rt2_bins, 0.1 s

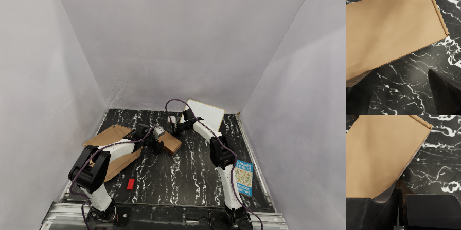R 465 10 77, 2 82 -57, 100 0 4, 2. L 363 83 86, 37 -71 -60, -84 -53 11, 79. Camera -104 6 887, 68 0 -73, 3 -100 3

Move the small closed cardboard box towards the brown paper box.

0 119 127 128 127 128 133 249 117 127 128 127 129 133 26
